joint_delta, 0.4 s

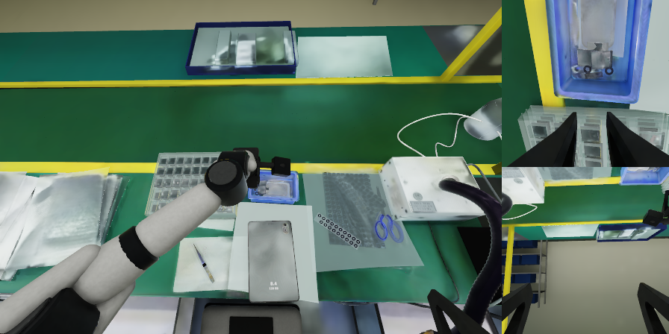R joints 52 71 127 -141 5 -67 -68, 279 -262 380, 79 -3 -61, 5 100 1, 89. L joints -46 12 -51 -81 -32 45 -72, 559 -7 109, 17 -13 -98, -98 4 -18, 24. Camera 298 -26 652, 47 3 -88, 1 -100 -3

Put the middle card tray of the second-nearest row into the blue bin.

L500609519445547468464497
